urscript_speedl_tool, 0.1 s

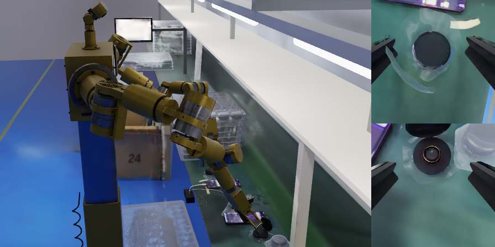R 253 909 1366, 45 86 23, 47 0 -88, 81. L 125 906 1888, 11 94 -32, -95 0 -31, 81. Camera 958, 0 34 94, 100 0 0

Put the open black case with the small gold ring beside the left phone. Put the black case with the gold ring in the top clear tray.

speedl(in_tool([-0.010, -0.003, 0.025, 0.00, 0.00, 0.00]), a=5) # right
rq_move(25) # right
speedl(in_tool([-0.011, 0.000, 0.024, 0.00, 0.00, 0.00]), a=5) # left
rq_move(25) # left
